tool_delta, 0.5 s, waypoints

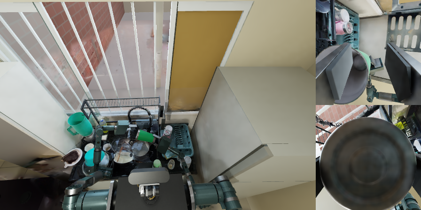R -35 1076 522, -87 -11 48, -31 88 -36, 73. L -194 979 581, 87 41 28, 41 -91 5, 34. Camera 1544, 1 76 65, 100 -1 0

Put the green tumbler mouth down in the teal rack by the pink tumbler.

R487497469480478446459 L500500500500500500501
